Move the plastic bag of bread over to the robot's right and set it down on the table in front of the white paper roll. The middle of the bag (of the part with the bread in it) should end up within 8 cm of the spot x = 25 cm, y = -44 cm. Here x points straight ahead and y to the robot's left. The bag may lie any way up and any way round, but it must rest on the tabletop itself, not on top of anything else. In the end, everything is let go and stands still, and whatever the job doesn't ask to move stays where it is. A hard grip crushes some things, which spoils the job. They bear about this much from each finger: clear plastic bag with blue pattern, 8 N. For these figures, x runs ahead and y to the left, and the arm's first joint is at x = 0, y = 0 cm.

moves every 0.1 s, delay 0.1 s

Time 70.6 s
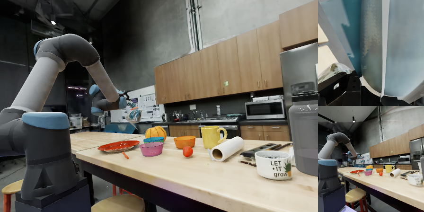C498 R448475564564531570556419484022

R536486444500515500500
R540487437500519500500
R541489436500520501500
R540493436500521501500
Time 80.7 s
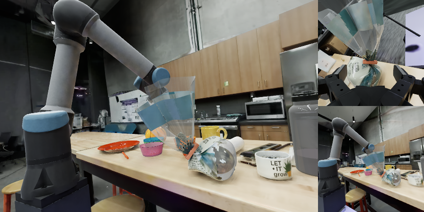C498 R512509403508544411418554519085

hold
hold
hold
hold
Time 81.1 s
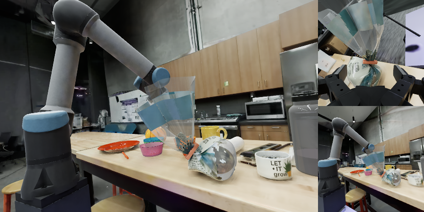C498 R512509403508544411418554519085

done
